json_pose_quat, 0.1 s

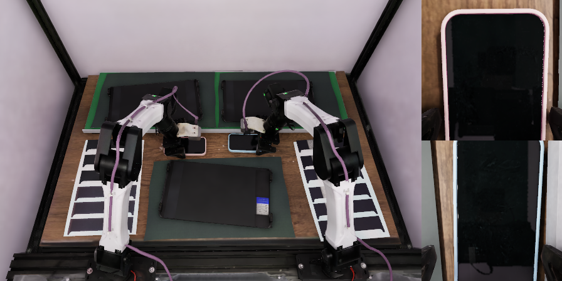R 417 -130 31, 1 34 -94, 100 -5 -1, 88. L 418 138 15, -3 -35 -94, -100 2 2, 88. Camera -161 38 953, 54 0 -84, -2 -100 -1
{"right": {"position": [0.417, -0.130, 0.031], "rotation": [0.122, -0.713, -0.679, -0.124], "gripper": 0.088}, "left": {"position": [0.418, 0.138, 0.015], "rotation": [0.133, 0.691, -0.701, 0.117], "gripper": 0.088}}

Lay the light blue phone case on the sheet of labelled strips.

{"right": {"position": [0.418, -0.130, 0.031], "rotation": [0.120, -0.712, -0.680, -0.127]}, "left": {"position": [0.418, 0.138, 0.008], "rotation": [0.131, 0.693, -0.699, 0.114]}}
